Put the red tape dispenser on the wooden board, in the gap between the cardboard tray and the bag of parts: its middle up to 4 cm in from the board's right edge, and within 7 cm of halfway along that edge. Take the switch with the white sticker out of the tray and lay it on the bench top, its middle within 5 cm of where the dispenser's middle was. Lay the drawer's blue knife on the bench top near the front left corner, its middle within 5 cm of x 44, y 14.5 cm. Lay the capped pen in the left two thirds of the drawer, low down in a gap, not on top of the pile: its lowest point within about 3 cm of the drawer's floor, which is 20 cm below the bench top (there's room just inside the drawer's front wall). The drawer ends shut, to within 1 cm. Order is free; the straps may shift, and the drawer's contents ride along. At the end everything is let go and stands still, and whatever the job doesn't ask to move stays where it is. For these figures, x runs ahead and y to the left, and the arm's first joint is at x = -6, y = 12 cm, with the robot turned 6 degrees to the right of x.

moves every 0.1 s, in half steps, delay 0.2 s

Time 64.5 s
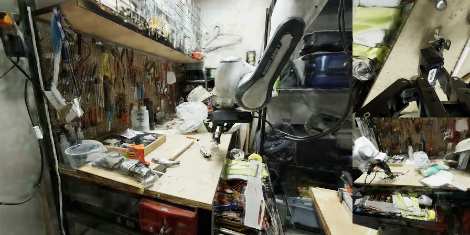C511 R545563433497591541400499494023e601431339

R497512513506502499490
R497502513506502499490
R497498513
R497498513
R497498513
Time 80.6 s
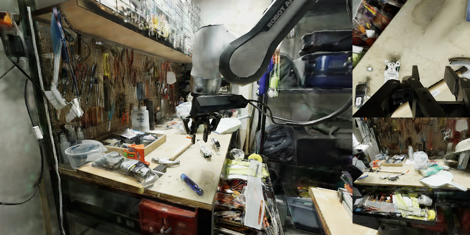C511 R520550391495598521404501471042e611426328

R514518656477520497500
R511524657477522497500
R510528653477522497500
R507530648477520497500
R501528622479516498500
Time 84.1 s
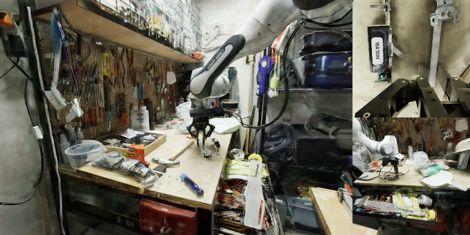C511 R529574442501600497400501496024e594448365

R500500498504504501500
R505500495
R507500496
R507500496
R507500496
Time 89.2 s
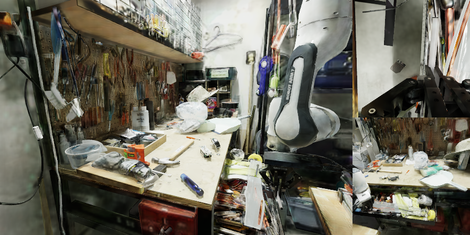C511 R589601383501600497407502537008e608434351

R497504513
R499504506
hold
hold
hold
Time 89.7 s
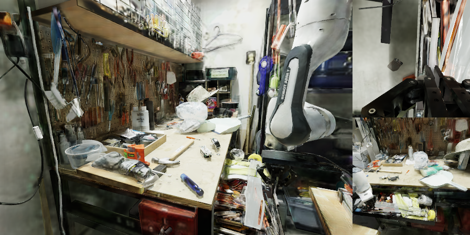C511 R589601387500600498407500537008e608434352

hold
hold
R502518498502500500492
R502536498504500499492
R504548497
R503556495
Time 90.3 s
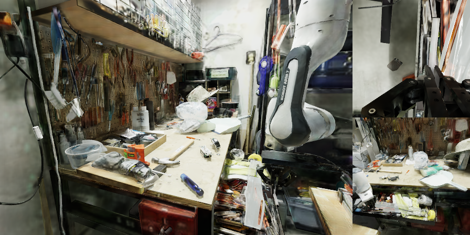C511 R589602387499600499407500537008e607435354

R499552496
R496548501
R496532503
R496520503
R498510502
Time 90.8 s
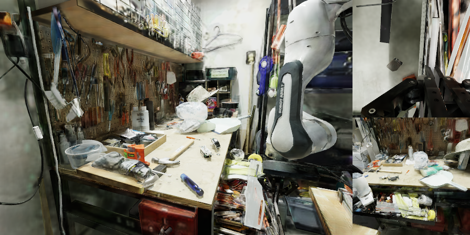C511 R589610386500600500407500536008e603441361

R498504502
hold
hold
hold
R500498500502500500514
R500498500502500500511
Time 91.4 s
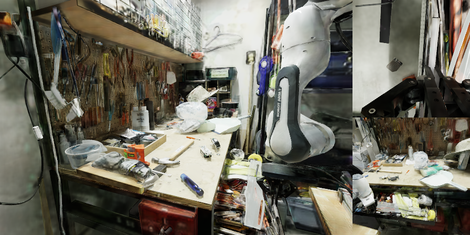C511 R589612386500600500407500537008e602443363

R500498498502500500510
hold
R501480496
R501460496
R501460496
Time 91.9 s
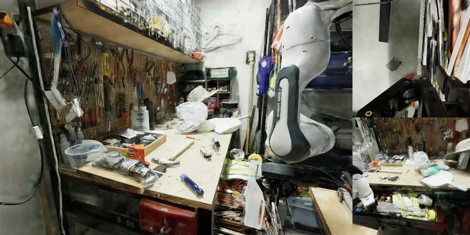C511 R589612387500600500407500537018e602443363

R503464495
R506472491
R508478490
R508482490
R508484490
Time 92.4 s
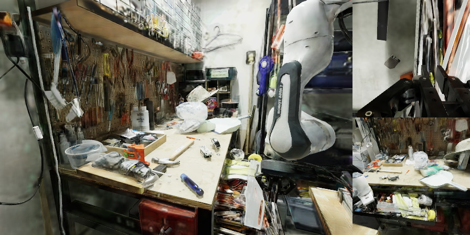C511 R588609388499600502407498537018e602441361

R507486492
R503488495
R502494498
hold
hold
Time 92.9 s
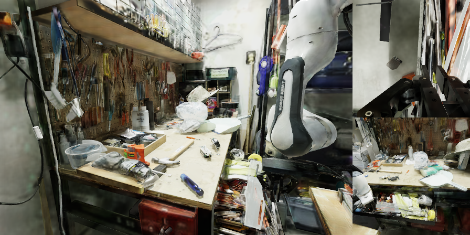C511 R589607386500600501407500536018e603439358

hold
R500504502
R500504502
R500504502
R500504500
R498504500
R498504500
R498504500
R508506498498476500540
R515508495498452500540
R527510490500422500540
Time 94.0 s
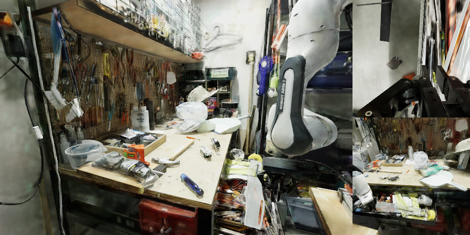C511 R589606386500600501407500536019e604439358

R538512488500402500540
R543512489500390502540
R542512487501384504540
R537516490501382504532
R530518489503382505524
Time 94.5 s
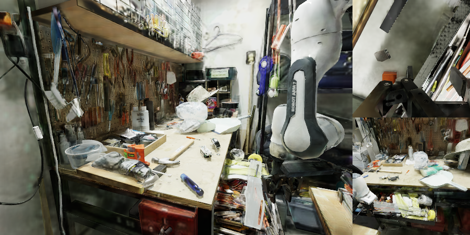C511 R594608384502600499401501485060e605440360

R524554489503406505515
R522588487503430505506
R495592495503456505500
R469586509506470507500
R434560526509484512500
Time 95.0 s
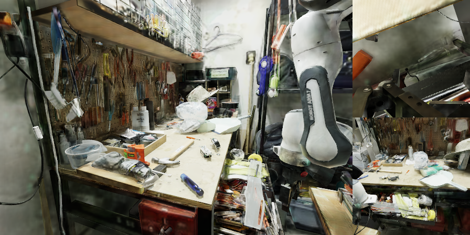C511 R601614382501600500426501432088e604445367

R408536540512494516500
R387518546512504520500
R359506558515512523500
R331500570518516529500
R314498578521518530500
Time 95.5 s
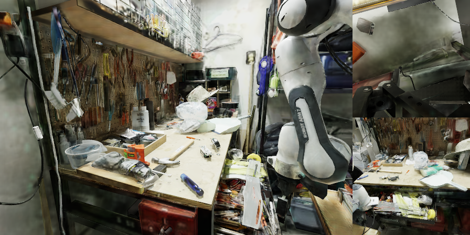C511 R596623384499600501432500427088e596457374

R312498578521518530500
R320498577521518530500
R339496571518514525500
R358496563512510520500
R377494557509506514500
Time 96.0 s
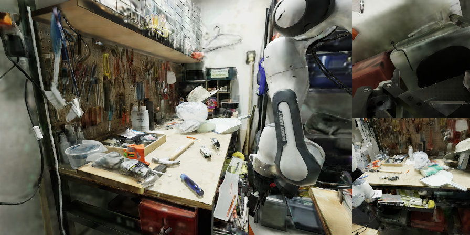C511 R573624392489599509427498432088e590459372

R390496550506506511500
R418496538504506507500
R439496529504506507500
R455498522504504507500
R468498515501504506500
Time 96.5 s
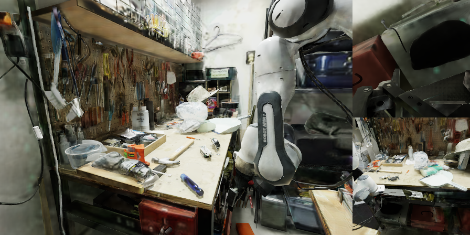C511 R557623399485598513426498433088e585461370

R472500512501504506500
R474500512501504506500
R474500512501504506500
R474500512501502506500
R478500511
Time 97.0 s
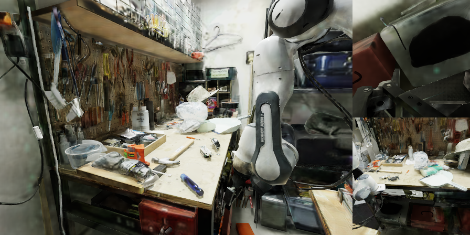C511 R556623400485598514425497434088e585461370

R482498510
R487498507
R491498506
R496498503
hold
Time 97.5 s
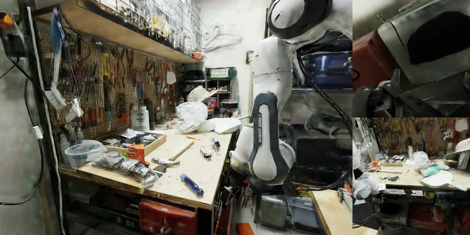C511 R553623401483598514424496435088e585462370

hold
hold
R521484494
R542472485
R564458474
R586448460
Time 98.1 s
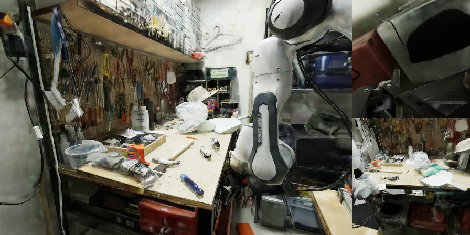C511 R553623401482597514424496435088e586461371

R592448450
R588450445497496495500
R569462451497494495500
R553474458496494493500
R539484463496492493500
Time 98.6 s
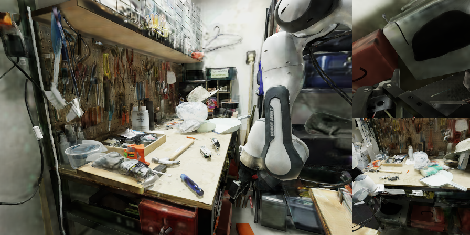C511 R561617400480597516423495437088e591457371

R534490468496492493500
R534492468496492493500
R534494468496492493500
R531492473497494495500
R521492483499496496500
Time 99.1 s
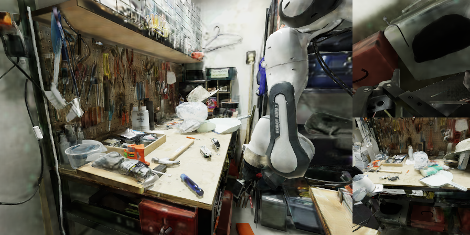C511 R563615398480597516423495436088e593454370

R511494492
R504498497
hold
R496504503
R496504503
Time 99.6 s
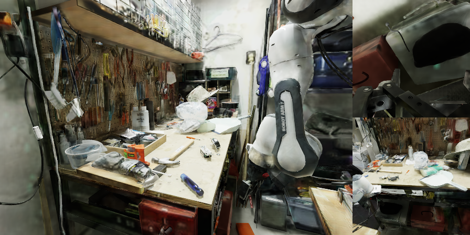C511 R567614395482597514424496435088e594452369

R496504503
R496504503
R499504504
R499504504
R499504504
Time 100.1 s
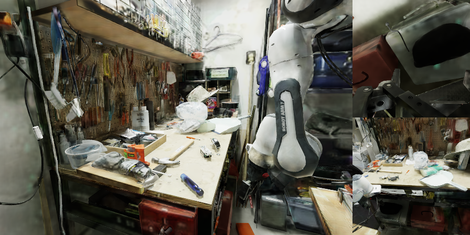C511 R567614395482597515425496434088e593452368

R498504502
R498504502
R498504500
R500504500
R500504500
R500504498
R500504500
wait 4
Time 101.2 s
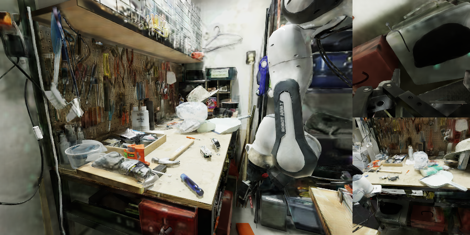C511 R567614396482597514425496434088e593453369

hold
hold
hold
hold
hold
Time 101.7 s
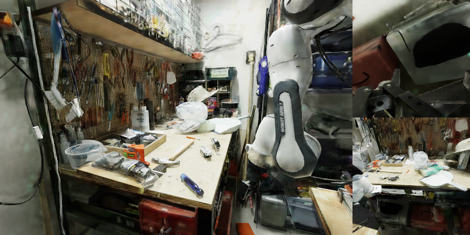C511 R567614396482597515424496435088e593453369

done
